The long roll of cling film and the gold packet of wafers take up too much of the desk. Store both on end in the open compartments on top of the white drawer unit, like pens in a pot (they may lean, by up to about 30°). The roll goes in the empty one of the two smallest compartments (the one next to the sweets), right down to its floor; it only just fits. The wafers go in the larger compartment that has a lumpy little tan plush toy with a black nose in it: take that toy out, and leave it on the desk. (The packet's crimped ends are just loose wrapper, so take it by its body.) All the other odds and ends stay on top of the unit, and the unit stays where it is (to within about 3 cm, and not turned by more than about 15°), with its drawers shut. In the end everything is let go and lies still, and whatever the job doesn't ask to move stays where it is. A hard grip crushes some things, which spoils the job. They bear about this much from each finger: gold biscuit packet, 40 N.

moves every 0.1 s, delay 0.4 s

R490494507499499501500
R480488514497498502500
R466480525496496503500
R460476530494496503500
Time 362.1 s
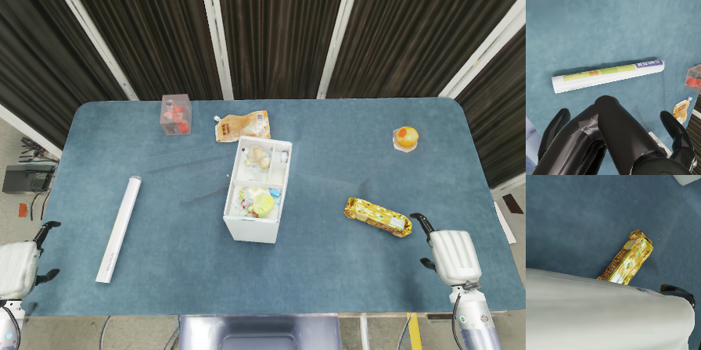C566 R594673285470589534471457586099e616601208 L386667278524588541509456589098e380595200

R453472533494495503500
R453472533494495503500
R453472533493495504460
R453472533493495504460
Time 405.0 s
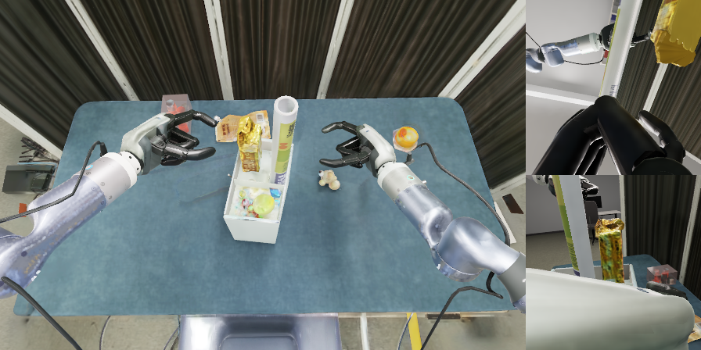C566 R535635326402512514515508599071e607585233 L480607315600497508493523597055e421538227

done
